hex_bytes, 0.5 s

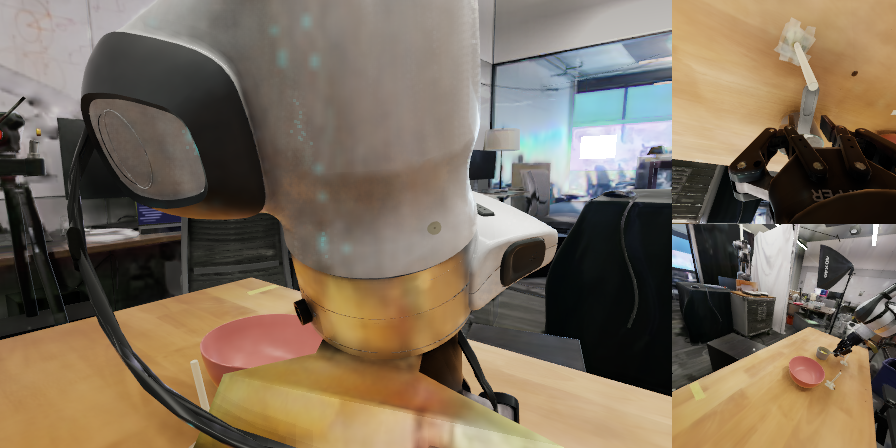R 51 222 269, 15 92 37, -93 0 37, 39. Camera 285, 0 14 99, 100 2 0

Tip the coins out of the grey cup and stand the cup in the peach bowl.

8077FB7F9800800800894
